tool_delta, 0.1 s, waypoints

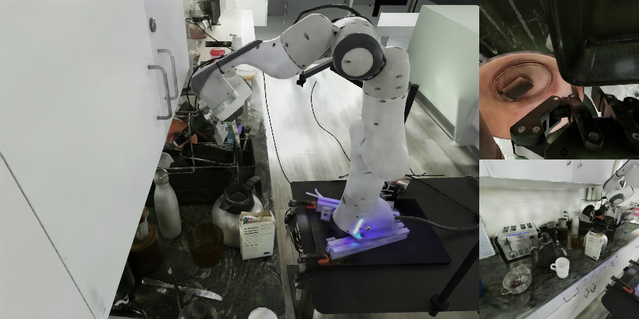R -232 665 937, -74 67 -8, -13 -26 -96, 26. Camera 993, 0 62 79, 100 0 0

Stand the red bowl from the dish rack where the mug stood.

R493497510494498499499
